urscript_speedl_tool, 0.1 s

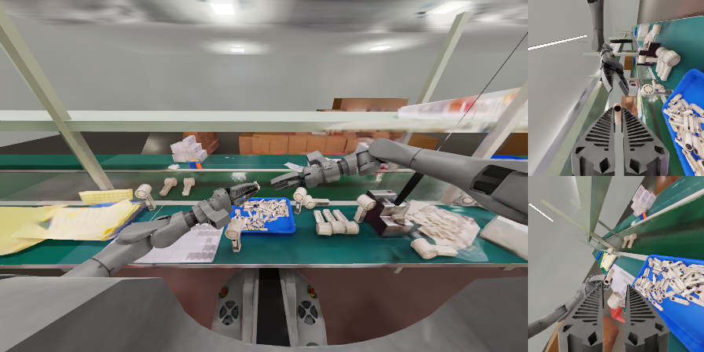R 54 336 514, -94 35 7, 33 79 51, 52. L -37 345 503, 82 -11 56, 14 99 0, 16. Base. Camera 601, 0 50 87, 100 0 0

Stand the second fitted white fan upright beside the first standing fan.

speedl(in_tool([-0.054, 0.042, -0.097, -0.49, -0.31, -1.20]), a=5) # right
rq_move(140) # right
speedl(in_tool([0.009, -0.012, 0.006, -0.47, 0.01, -0.79]), a=5) # left
rq_move(255) # left
set_base([0.000, 0.000, 0.00])
